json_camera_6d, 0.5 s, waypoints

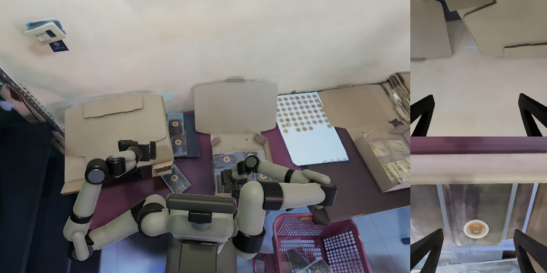R 136 227 1246, -2 46 89, -100 2 -3, 74. L -243 26 972, 8 -36 93, -100 -4 6, 89. Camera 1263, 1 -52 -86
{"right": {"position": [0.136, 0.227, 1.246], "rotation": [0.031, 0.887, -0.460, -0.999, 0.018, -0.034], "gripper": 0.074}, "left": {"position": [-0.243, 0.026, 0.972], "rotation": [-0.017, 0.931, 0.364, -0.997, -0.043, 0.064], "gripper": 0.089}}

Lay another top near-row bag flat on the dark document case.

{"right": {"position": [0.144, 0.259, 1.269], "rotation": [0.028, 0.913, -0.406, -0.999, 0.017, -0.030], "gripper": 0.074}, "left": {"position": [-0.243, 0.026, 0.972], "rotation": [-0.017, 0.931, 0.364, -0.997, -0.043, 0.064], "gripper": 0.090}}
